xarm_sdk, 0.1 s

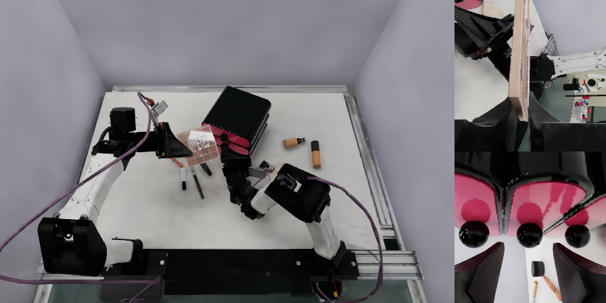R 367 11 99, 100 2 -9, -9 -15 -98, 52. L 273 126 264, 25 -93 -28, -43 -36 83, 12. Camera -147 7 965, 51 0 -86, 0 -100 0
right.set_servo_cartesian([366.8, 11.3, 99.4, -95.3, -8.5, -88.3])
right.set_gripper_position(499)
left.set_servo_cartesian([273.0, 126.4, 264.0, 108.5, -29.3, 5.5])
left.set_gripper_position(112)

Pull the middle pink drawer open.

right.set_servo_cartesian([374.4, 19.9, 96.2, -95.3, -9.1, -86.1])
right.set_gripper_position(501)
left.set_servo_cartesian([272.9, 126.3, 263.9, 108.5, -29.3, 5.4])
left.set_gripper_position(0)
